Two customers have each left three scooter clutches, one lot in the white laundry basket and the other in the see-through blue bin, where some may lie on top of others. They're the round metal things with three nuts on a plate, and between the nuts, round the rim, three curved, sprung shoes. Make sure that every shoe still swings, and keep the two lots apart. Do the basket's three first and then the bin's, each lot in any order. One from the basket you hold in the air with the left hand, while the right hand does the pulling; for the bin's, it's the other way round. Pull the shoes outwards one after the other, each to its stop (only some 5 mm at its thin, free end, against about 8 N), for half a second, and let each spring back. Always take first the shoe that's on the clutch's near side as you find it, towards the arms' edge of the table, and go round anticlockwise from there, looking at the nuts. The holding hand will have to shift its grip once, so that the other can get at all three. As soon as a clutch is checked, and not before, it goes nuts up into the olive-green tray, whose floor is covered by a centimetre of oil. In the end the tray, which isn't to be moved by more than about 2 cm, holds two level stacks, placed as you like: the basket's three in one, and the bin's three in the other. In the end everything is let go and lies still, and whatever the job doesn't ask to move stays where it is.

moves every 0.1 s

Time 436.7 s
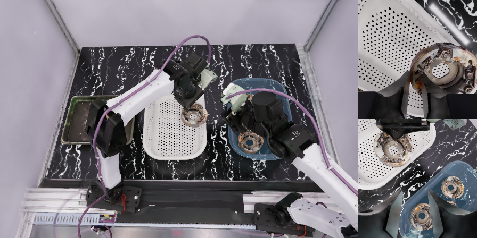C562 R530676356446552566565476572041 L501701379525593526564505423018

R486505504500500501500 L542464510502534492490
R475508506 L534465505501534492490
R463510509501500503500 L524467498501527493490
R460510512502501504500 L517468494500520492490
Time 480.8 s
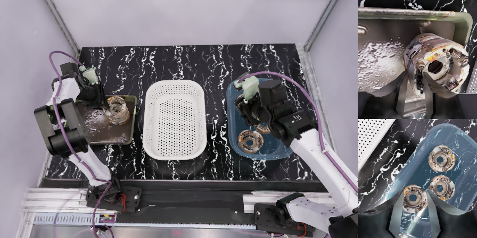C562 R548686365470567567581481555037 L413721393523589540596473504025

R526526508490510499500 L497508495497500502516
R533531511488512498500 L497508495497500502516
R527529508489510498500 L496509493496500503500
R525528507489509499500 L496509493495500503500
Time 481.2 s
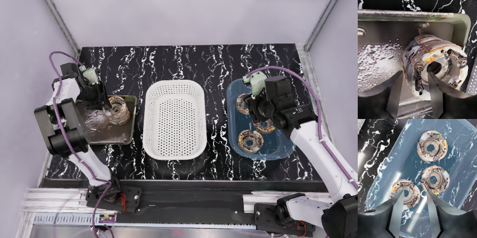C562 R557692369480574565587483546037 L413721393524588541596472503040

R526526508490509499500 L495507494496500503500
R532529511489511498500 L495504495497499503500
R526524509491509499500 L496501496498499503500
R525524508491508499500 L497495497
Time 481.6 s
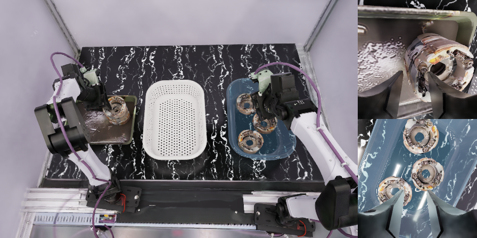C562 R566699373488579560591486538037 L413723393523589539596474505040

R527523509491509498500 L499490498
R533526513490511498500 L500484500500500500500
R527523509491509498500 L500483503
R527525507490509498500 L501469506505502500500
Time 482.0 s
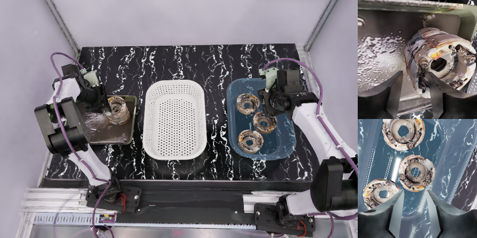C562 R575706378494584554595487530037 L413723391523591535596474506040

R528523508490511497500 L503457506508504501500
R531524510489512497500 L504448507510506501500
R531525507487514496500 L509439506514509501500
R526523501487514496500 L514435504516512501500
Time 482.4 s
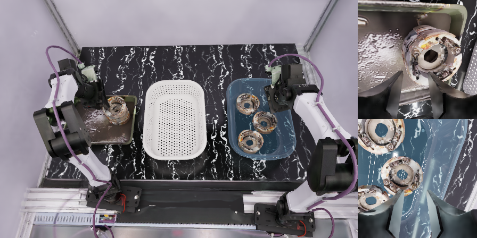C562 R583711383502588547597486521037 L413713391522590538597475502040

R521519499487515496500 L519435501516515501500
R514514496490512498500 L517448501514513500500
R511512494491510498500 L520450499513513500500
R508510491492508499500 L523451495513513500500
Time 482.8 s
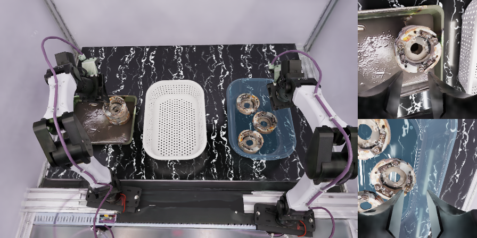C562 R587714385508591541598485514037 L418702389525587543597477490040

R507509491493507499500 L527446494515515500500
R506509492493506499500 L523450497515513500500
R505509491494505499500 L524449496515512500500
R504508491495504500500 L527451494514512500500
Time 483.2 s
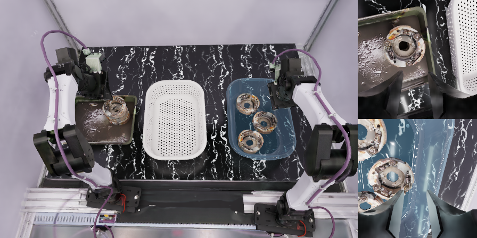C562 R588714385510591539598484511037 L424693386528584547596480478040

R503508491495504500500 L533449491514514500500
R503508491495504500500 L527454493513512499500
R502507491495503500500 L529456491515512499500
R502507493496503500500 L532460489515512499500
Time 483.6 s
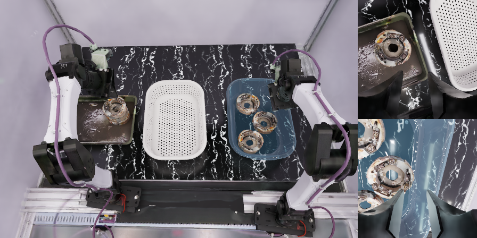C562 R588715384511592537598484510037 L432684383532580550593484467040

R502505495498502500500 L539459486515514500500
R501502498 L531466488513511499500
R501502498 L531474487513511500500
R500502499 L532480487513511500500
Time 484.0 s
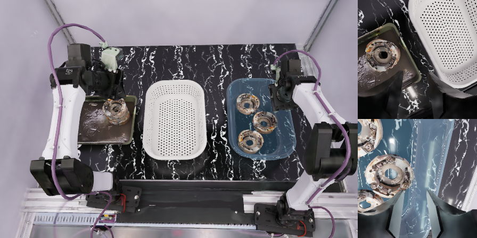C562 R588716383512593536598484508037 L442677379538575554588488454040

R500502499 L538484485514513500500
R500502499 L540487485516513501500
R500501499 L539488488517512501500
R500502499 L538490490517511500500
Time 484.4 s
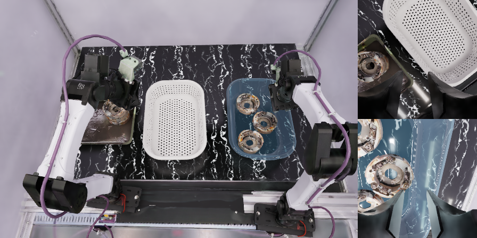C562 R589716383512593536598484508037 L456677370546571553578496437040

L538489492517510499500
R500502499 L538489493518509499500
L538488494518509499500
L539487494518509498500
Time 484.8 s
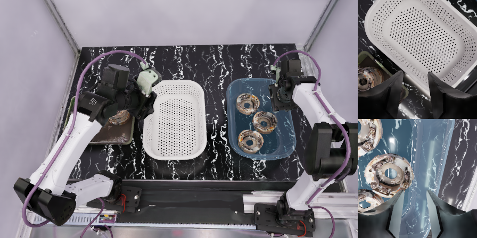C562 R589716383512593535598484508037 L468678364553567553567506426040

L539486494518509498500
L537486495518508497500
L536486496518508497500
L531485499517508496500
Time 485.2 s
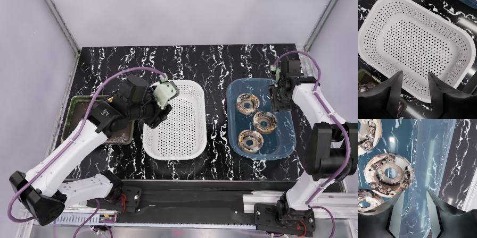C562 R589716383512593535598484508037 L480680358559562552555516418040

L528483500517507495500
L521482503514505495500
L518482503515506496500
L515482504515507496500
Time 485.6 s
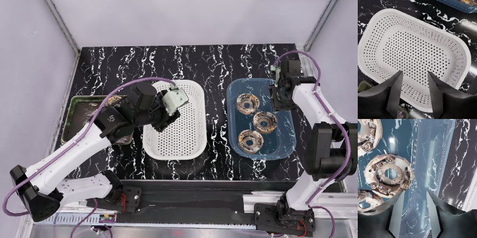C562 R589716383512593535598484508037 L486680356563558551548523415040

L515484503514508496500
L514484502513508496500
L514482502513507496500
L511482503511505495500
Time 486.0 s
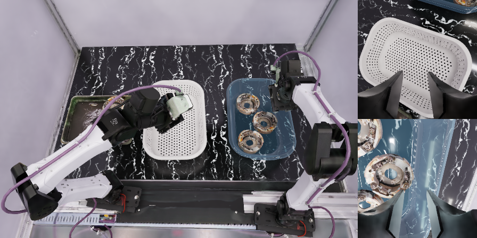C562 R589716383512593535598484508037 L489681355566556550541529414040

L511483503511506496500
L510484503512507496500
L511484502512507496500
L509484502510505495500
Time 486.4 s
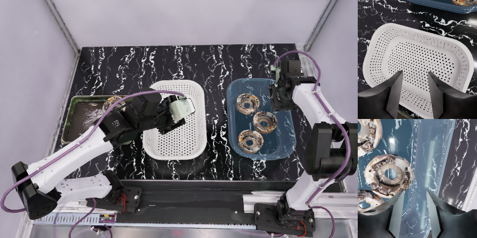C562 R589716383512593535598484508037 L490681354568554549536534413040

L507483503508503495500
L505482504507502494500
L504483504507501494500
L504483503506501494500
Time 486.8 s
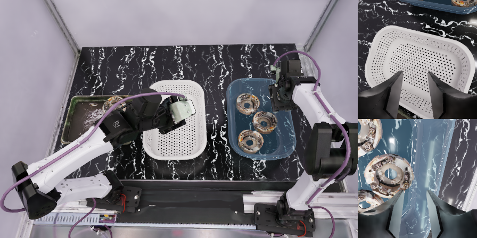C562 R589716383512593535598484508037 L491681355569553550535536413041

L504484503506501495500
L504485503505501495500
L503490503503501497500
L502494502
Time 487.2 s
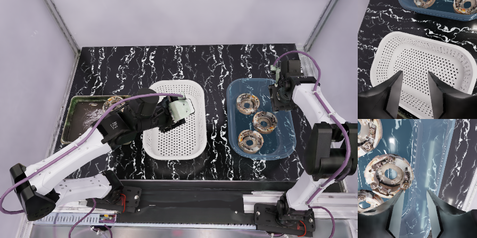C562 R589716383512593535598484508037 L491677355571548551536538415041

L501497501
hold
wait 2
L501498499
hold
